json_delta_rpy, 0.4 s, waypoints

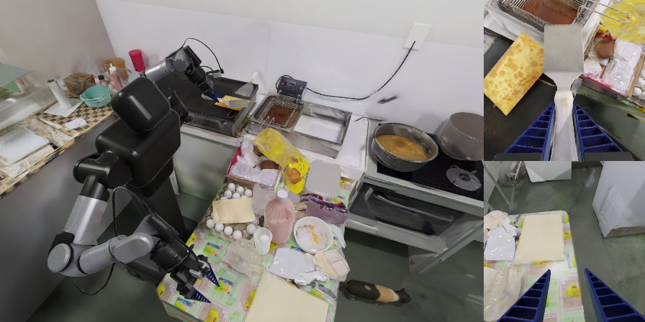R 486 -376 251, 79 -7 -61, -9 -100 0, 51. L 87 493 349, 54 26 -80, 46 -89 2, 30. Camera 661 -565 1108, -26 64 -72, 93 38 0

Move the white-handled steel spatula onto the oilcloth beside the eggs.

{"right": {"position": {"x": -0.1, "y": 0.1, "z": -0.1}, "grip": 0.49}, "left": {"position": {"x": 28.4, "y": -51.8, "z": -22.3}, "rotation": {"roll": 1.2, "pitch": -4.0, "yaw": -25.8}, "grip": 0.00}}
